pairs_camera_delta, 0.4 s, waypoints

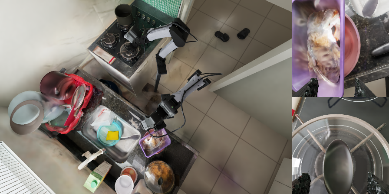R -138 -449 934, -57 -10 82, 42 -89 18, 60. L 55 200 680, -16 69 70, -44 -69 58, 39. Camera 901, -2 -22 -98

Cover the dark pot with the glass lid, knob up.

R: position x=-14 y=-2 z=+20 rotation rx=-0.3 ry=-0.3 rz=-0.2 grip=+1 | L: position x=+0 y=+0 z=+0 rotation rx=-0.1 ry=-0.1 rz=+0.0 grip=+1
